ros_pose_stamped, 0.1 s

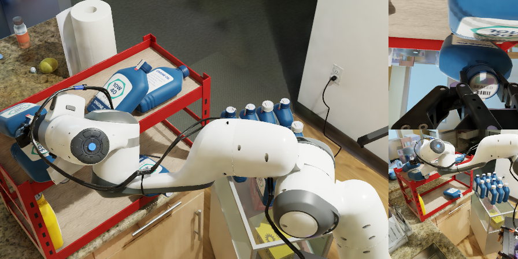R 854 -42 466, 77 -42 -48, 45 89 -4, 38. Camera 198 617 1315, 24 -65 -72, -94 -35 0
pose: {position: {x: 0.8539, y: -0.0420, z: 0.4663}, orientation: {x: 0.191, y: 0.839, z: -0.137, w: 0.490}}
gripper: {position: 0.0376}

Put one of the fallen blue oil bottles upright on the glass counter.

pose: {position: {x: 0.8762, y: -0.0893, z: 0.5215}, orientation: {x: 0.173, y: 0.821, z: -0.143, w: 0.525}}
gripper: {position: 0.0001}
